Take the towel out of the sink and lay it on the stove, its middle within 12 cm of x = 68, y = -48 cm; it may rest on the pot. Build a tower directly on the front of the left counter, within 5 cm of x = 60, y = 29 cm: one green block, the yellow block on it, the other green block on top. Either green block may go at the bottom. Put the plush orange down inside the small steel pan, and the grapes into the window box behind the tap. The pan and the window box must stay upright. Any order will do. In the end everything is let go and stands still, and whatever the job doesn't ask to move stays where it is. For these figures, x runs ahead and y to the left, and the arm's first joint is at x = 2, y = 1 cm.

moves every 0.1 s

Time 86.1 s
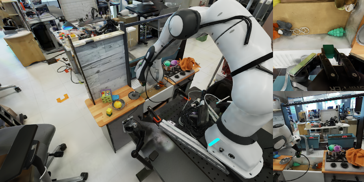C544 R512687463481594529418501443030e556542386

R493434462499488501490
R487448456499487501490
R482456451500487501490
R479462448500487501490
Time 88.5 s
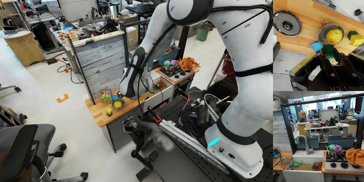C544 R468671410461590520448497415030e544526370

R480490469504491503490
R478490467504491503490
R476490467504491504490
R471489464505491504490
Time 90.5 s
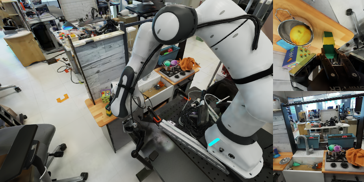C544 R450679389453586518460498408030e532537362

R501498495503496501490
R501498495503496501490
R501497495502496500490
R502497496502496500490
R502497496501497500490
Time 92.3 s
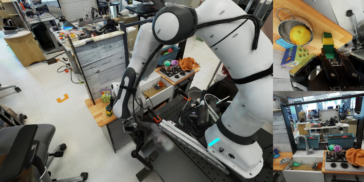C544 R451679388452586519464500407030e532537363

R497498500
R497498500
R497498499
R497499499
R498499499
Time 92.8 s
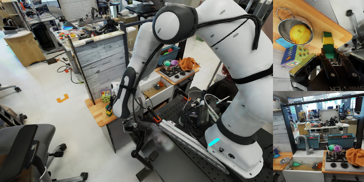C544 R450678388452586518464500407030e532537363

hold
hold
hold
hold
R499501501500501500520
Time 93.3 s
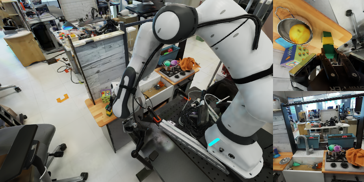C544 R450678388452586518464500407030e532537363

R499501501500501500520
R499501501500501500520
R499501501500501500513
hold
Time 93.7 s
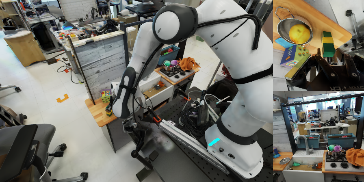C544 R450678388452586518464500407050e532537363

hold
hold
hold
hold
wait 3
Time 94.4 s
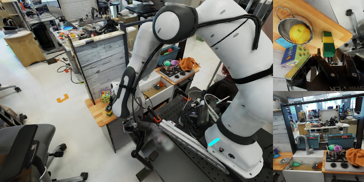C544 R450678388452586518464500407050e532537363

R503490498
R507480497
R516468502499501500500
R526458506497502501500
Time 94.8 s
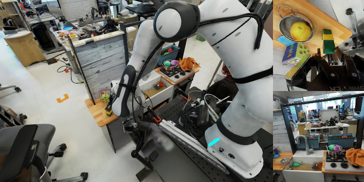C544 R450675389452585519463499407050e534534363

R535465517493503501490
R541475525490504502490
R543485532489504502492
R534492523491503502500
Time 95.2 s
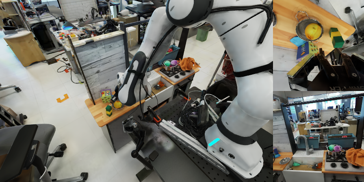C544 R458668397451586516458493410040e544528370

R530495521491503503493
R526495518490503503493
R526495521489504504494
R520496516492503503500
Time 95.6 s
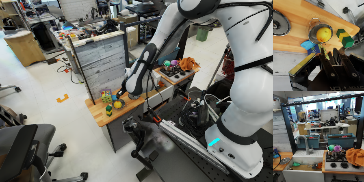C544 R468668407451587509453483414032e558527381

R521497520492503504492
R522498521491504504492
R523498526489504505494
R517497521492503504500
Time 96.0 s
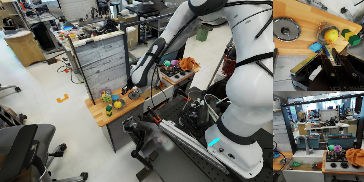C544 R476667414450587504449474418024e570529387

R518497526492504504493
R517498528492504504493
R519498532490504505493
R513498526493503505500
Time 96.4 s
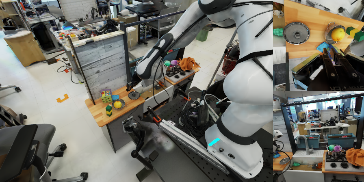C544 R483667423449586498444466425017e581531391

R516498529493503505493
R517499530493503504493
R520498534492503504492
R514498528494502504500
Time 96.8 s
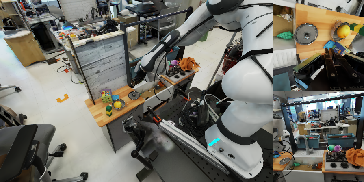C544 R490667431448585493440458431010e591534394

R515502530494502504493
R516506531493503504493
R518510535492504504494
R513507529494503504500
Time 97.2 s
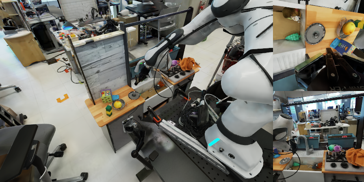C544 R497669440447584488438452438003e597538396

R510516527495503504500
R507525525494503504500
R506533527494503504490
R504542526495502504496
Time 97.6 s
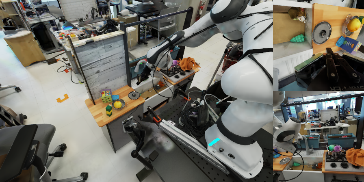C544 R499674445446583485436447444003e600544397

R503549524497502503497
R501553520498501502500
R498541515
R495540513500500501500
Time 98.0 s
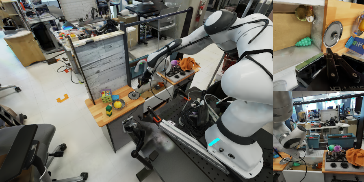C544 R501688449444581482436443448000e598558399

R494537513
R495537513501500501500
R496533511
R497530509
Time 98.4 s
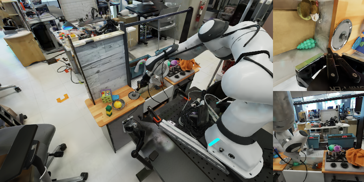C544 R499697450443580481436442450000e595567400

R497526508
R498522507
R499519507
R499516506
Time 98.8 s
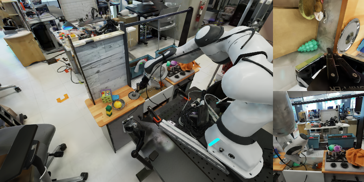C544 R497702451442580481436442450000e593572399

R500515506
R501515505e487509498
R501515505e486508498
R501513505
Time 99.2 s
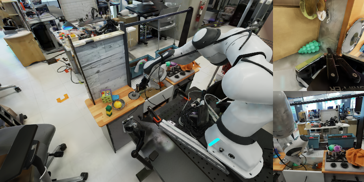C544 R496705451442579481436441450000e591574399

R501510505
R503507505
R504506504
R504506503
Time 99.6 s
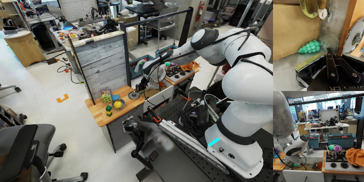C544 R496706451442580482436442450000e589575399

R504505503
R504505503
R502503502
R501502501
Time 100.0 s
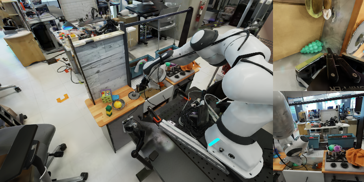C544 R497707452443580482436443448000e589576398

hold
hold
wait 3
R500505500499500500500
R499510499498500501500
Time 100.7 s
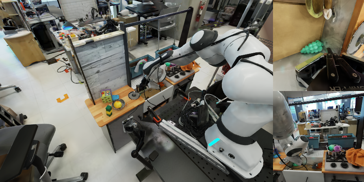C544 R497708452443580482436443448000e588577398

R497516500498500502500
R496519500498500503500
R495520501498500503500
R494519501499500504500e489522494
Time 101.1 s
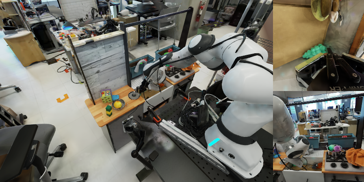C544 R497712451442578479438440449000e587581397

R494512503499501503500e490515495
R496509505
R497509505
R498509505
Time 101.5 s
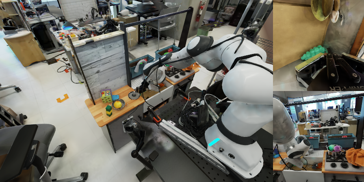C544 R496713451440577477440438450000e586582397

R501509507504502498500
R504510509506502495500
R508511512508503493500
R512511515511503490500
R516512518513504488500e482485501
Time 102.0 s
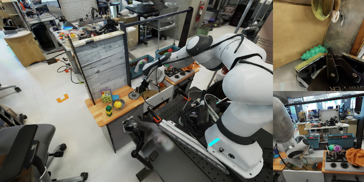C544 R496713451442579478439441448000e585581397

R520512521514506486500e481483500
R524512524514506485500
R528513527515506485500
R531513528514507487500
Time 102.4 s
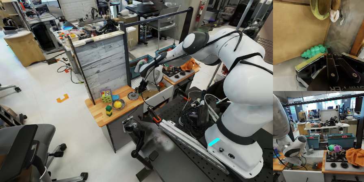C544 R496713451449584483435449444000e580576397

R533513530514507488500
R531513528512507491500
R530512527510507493500
R500500500500500500500
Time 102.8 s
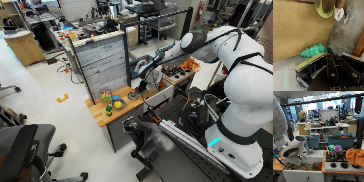C544 R498714453453588489431456442000e577574397

R500500500500500500500
R491497494
R493497497
R496498497
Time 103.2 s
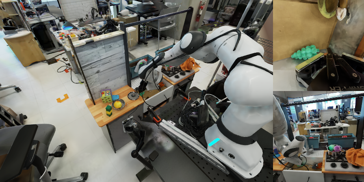C544 R498714454454588489431457442000e577574397

R497498498
R498498498
R498498498
R499498498
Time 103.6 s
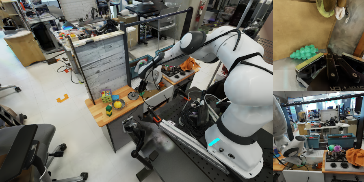C544 R497714453454588489431457442000e577574397

hold
hold
R501500498
R501501498
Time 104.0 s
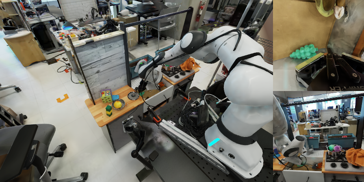C544 R497713454453588489431456442000e577574397

R501501498
R500501498
hold
hold
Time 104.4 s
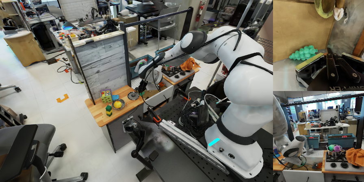C544 R497714453453587488431455443000e577574397

hold
hold
hold
R507493503
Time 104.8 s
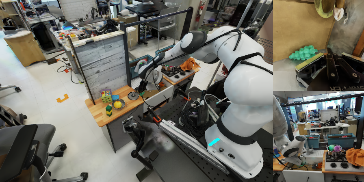C544 R497714453453587488432455442000e577574397

R513486506501500498500
R520481509505500495514
R525477510508500492507
R527481510513499488523
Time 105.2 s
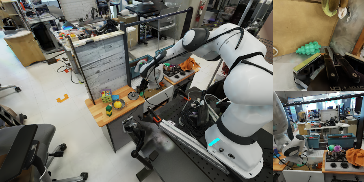C544 R501710456455589493431460440011e578570398

R527485508515499484513
R521490504512499486516
R517492504512500486540
R515493506511501488534
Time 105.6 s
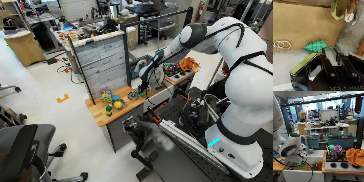C544 R506709458465594503427475436033e573564397

R517493508511501488531
R515493508509501490521
R514493509509502490540
R513492510509502491531
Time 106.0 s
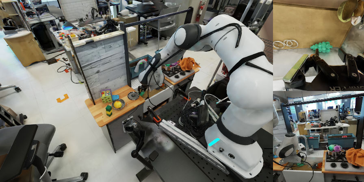C544 R510710459474596511425487435064e567561394

R512492510509502491530
R510492509508502492521
R507491508506502494511
R504490506504501496500
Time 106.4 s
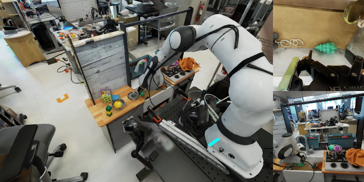C544 R512710460480597517425496434089e561561392

R503490506503501498500
R503490506503502499500
R503490505502502499500
R502491504
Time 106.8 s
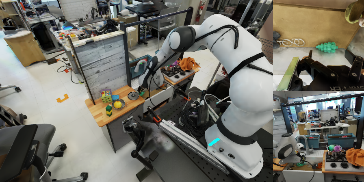C544 R513710461481596518424497435089e560560392

R501492503
R499494502
R499497500
hold
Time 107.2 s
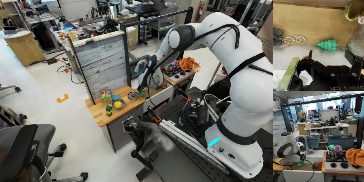C544 R513708462482596519424498435089e559559391

hold
R501502500
hold
hold
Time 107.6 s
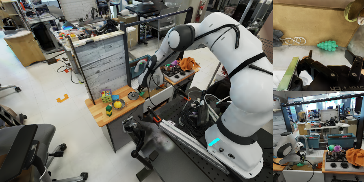C544 R513708462482596519424498435089e559559391

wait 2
R496509503
R494518505500502501500
R492526506
R490533508
R489535510
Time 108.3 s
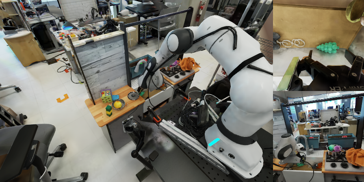C544 R513711462482596519423498437089e559562391

R489536511
R491532511
R492528511
R493524510500500500492
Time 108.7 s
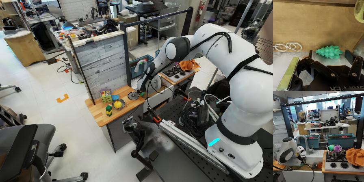C544 R511719463481596520422498437088e558571390

R493521510500500500492
R495517508499500500494
R496513506
R497510505
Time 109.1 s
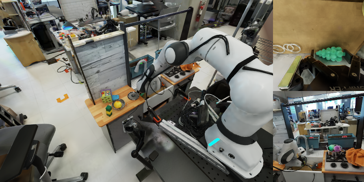C544 R510722464481596520422498437081e558576390

R497508504
R498506503
R498506502
R499504502500500499493
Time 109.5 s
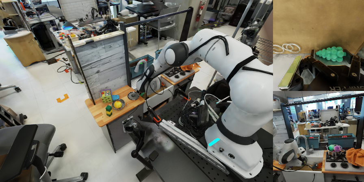C544 R509723465481596519422497437080e558577389

R499503502500500499493
R499501501500500499460
R498501499500500500460
R498501498500500500460
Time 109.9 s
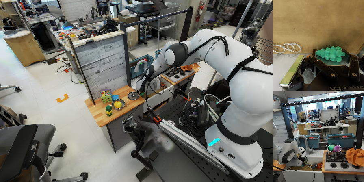C544 R510723465482596519422498437074e558577389

R498501498500500500460
R498501498
R498501498
R498501499
R498501499
R498501499
R500490496
R502480494
R505464492
R509449491501499501490
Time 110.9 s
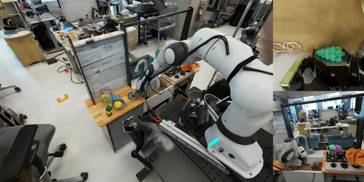C544 R509722465482596520422498437074e557575389

R513432491502499502490
R516420491503498502490
R519411490503498503490
R516430488502497502490
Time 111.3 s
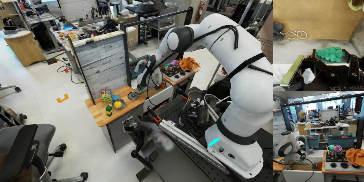C544 R511703467480595524421499438074e559558391

R517428485502496503490
R517426485503496503490
R518419485504495503490
R517413487505495503490
